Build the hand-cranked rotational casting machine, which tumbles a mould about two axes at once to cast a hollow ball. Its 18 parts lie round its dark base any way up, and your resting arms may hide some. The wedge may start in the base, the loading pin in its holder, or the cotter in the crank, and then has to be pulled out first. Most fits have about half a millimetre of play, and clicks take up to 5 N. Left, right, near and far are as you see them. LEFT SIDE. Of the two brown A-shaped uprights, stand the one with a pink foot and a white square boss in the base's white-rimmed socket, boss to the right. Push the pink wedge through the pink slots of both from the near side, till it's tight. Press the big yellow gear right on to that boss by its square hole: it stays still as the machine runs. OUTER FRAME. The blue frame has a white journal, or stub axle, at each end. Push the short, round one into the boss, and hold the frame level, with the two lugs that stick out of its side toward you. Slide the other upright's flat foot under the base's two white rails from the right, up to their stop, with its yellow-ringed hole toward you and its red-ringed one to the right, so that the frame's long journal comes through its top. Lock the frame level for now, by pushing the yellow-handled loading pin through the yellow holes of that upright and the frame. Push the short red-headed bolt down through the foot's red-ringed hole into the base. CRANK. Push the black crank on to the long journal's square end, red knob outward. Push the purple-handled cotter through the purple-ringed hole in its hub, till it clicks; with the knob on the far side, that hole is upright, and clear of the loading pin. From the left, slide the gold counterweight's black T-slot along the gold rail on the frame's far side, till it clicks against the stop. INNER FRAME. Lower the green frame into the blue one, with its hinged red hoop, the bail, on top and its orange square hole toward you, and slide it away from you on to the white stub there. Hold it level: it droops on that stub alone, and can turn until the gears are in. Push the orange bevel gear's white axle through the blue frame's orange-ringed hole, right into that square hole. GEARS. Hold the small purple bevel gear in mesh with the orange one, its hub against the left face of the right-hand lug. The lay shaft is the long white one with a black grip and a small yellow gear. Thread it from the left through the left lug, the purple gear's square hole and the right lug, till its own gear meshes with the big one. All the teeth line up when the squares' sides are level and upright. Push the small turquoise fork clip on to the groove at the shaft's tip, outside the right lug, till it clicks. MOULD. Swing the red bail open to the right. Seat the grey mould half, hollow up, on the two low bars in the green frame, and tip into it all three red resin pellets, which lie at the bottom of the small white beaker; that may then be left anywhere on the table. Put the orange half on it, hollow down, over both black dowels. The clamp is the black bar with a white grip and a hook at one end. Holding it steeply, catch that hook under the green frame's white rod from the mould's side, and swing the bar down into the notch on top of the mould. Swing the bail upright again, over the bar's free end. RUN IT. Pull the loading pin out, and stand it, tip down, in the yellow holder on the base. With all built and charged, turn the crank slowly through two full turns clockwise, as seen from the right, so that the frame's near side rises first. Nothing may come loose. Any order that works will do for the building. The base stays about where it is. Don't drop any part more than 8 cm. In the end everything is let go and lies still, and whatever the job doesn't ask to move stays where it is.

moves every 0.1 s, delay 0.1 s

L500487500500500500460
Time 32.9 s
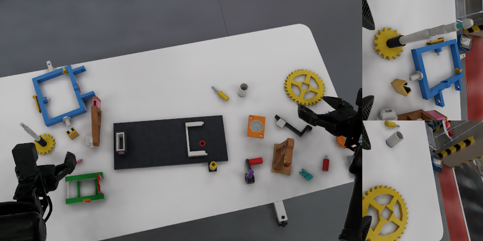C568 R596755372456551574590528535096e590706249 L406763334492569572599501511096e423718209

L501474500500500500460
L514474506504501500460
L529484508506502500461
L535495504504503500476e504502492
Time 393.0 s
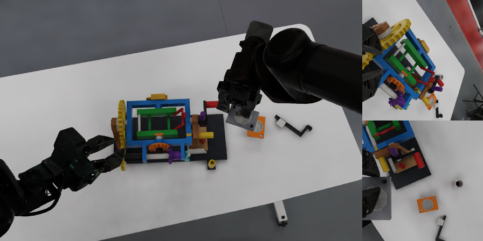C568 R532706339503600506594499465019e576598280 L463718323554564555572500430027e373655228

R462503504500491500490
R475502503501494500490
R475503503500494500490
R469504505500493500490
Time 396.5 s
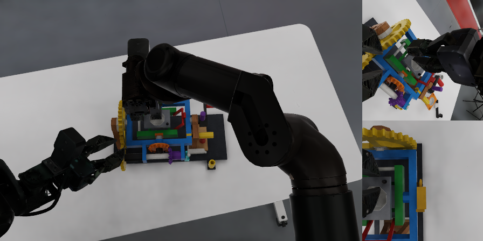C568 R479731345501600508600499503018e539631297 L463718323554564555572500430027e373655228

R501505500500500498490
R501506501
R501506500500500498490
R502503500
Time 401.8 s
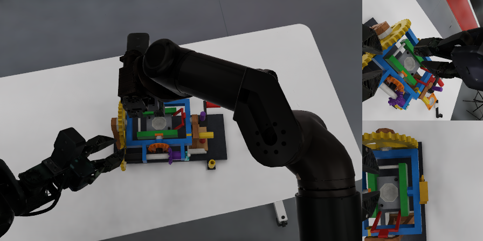C568 R481723344504600508600496498035e542625296 L463718323554564555572500430027e373655228

R518491504503517502508
R518492504503519503500
R517493504504519504500
R517495504504518504500e525494498
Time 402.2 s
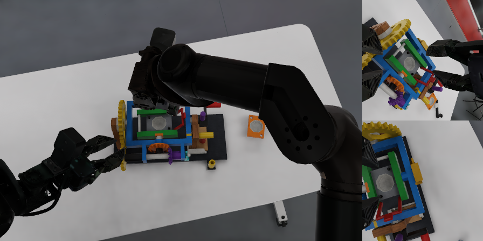C568 R488720347502599512596501472048e550619295 L463718323554564555572500430027e373655228

R517496503503518503500e523498498
R514498502502519504500
R513498501503518505500
R513497503503518505500
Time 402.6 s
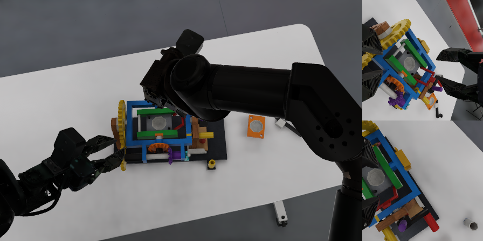C568 R494719349501599516584508447048e558617295 L463718323554564555572500430027e373655228

R513497502503518505500
R512498503503518505500
R513498502503518505500
R512498503503518505500
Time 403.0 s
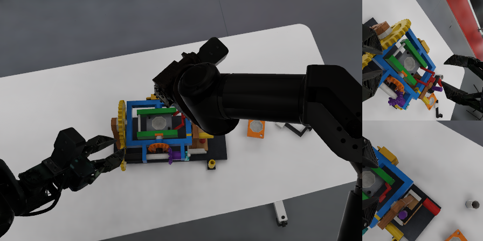C568 R500718350498598521566517426048e564616294 L463718323554564555572500430027e373655228

R511498503502518506500
R511499503502518506500
R512501502502519506500
R510501501502518506500
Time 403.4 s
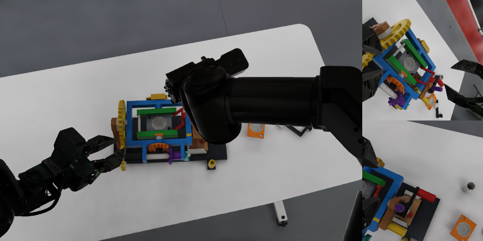C568 R505717352497597525541524412048e568617294 L463718323554564555572500430027e373655228

R510500501502518507500
R510500502502518507500
R510500502501518507500
R509500502501518507500
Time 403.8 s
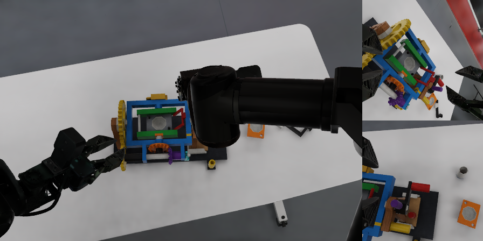C568 R509717353495596529514529405048e572621294 L463718323554564555572500430027e373655228

R510500503502518508500
R509501503502518508500
R510501503501518508500
R510500503501518508500
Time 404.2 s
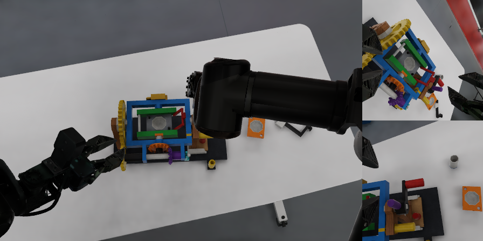C568 R513717354492594533485532406048e577628294 L463718323554564555572500430027e373655228

R511500503501518508500
R510501503501518509500e513507496
R511501503501518509500e514502494
R514500505501518508500
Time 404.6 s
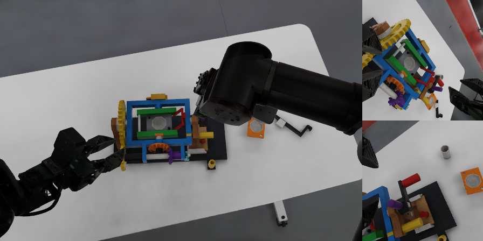C568 R516717355490592537458529414048e582633294 L463718323554564555572500430027e373655228

R513500505501518509500
R512502504500518509500
R512502503500518509500
R511501503501517509500
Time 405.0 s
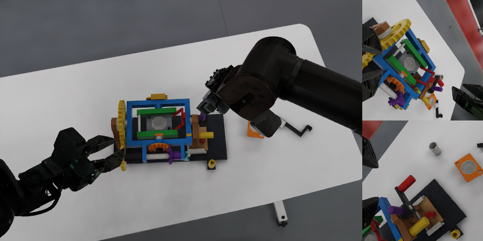C568 R521717357488591540434523429048e589636291 L463718323554564555572500430027e373655228

R512502503501517509500
R511503502500517510500
R511503501500517510500e518504488
R511503501500517510500e518503487
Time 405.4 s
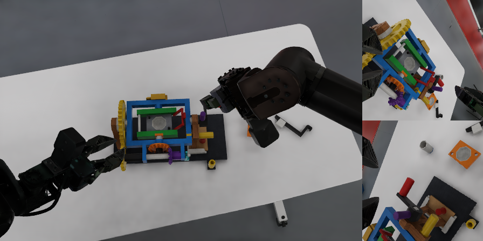C568 R524717359486588544415512448048e596640287 L463718323554564555572500430027e373655228

R512503502500516509500
R512503502500516510500
R511505500500516510500
R511504501500517510500
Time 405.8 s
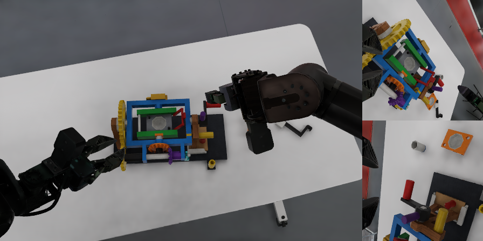C568 R528717360484586548404499470048e603642282 L463718323554564555572500430027e373655228

R510505500499516511500
R511504500499516511500
R511505501499516511500
R510505501499515511500
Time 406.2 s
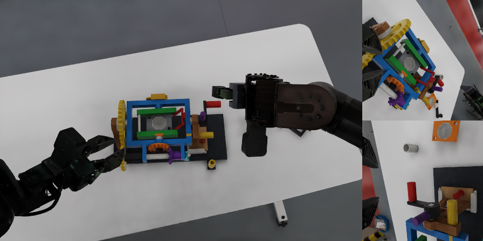C568 R532718362482584552402482494048e609646276 L463718323554564555572500430027e373655228

R510506500499515511500
R509505500500516512500
R509506500499515512500
R509507499499515512500e507501490
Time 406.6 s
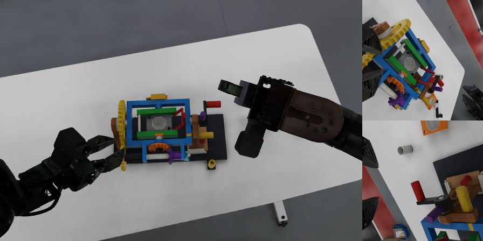C568 R536719363480581556408466517048e613649272 L463718323554564555572500430027e373655228

R510506501499515512500
R509507499498514512500
R509506501499515512500
R509507500499515512500
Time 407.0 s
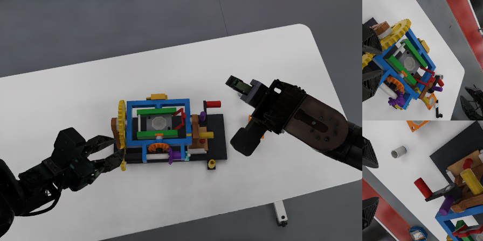C568 R540721364478578559421450537048e616650268 L463718323554564555572500430027e373655228

R508508499498514513500
R508508500498513512500
R507507500499511510500
R504506499499508508500
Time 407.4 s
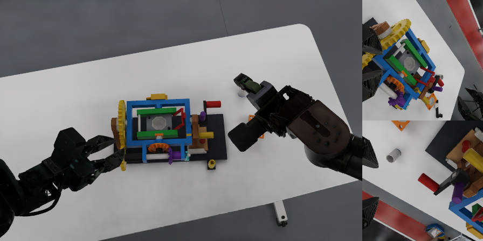C568 R543724365477575562441439552048e617652266 L463718323554564555572500430027e373655228

R505506499499508508500
R505505501499509508500
R506506500499509508500
R502503499499505505500
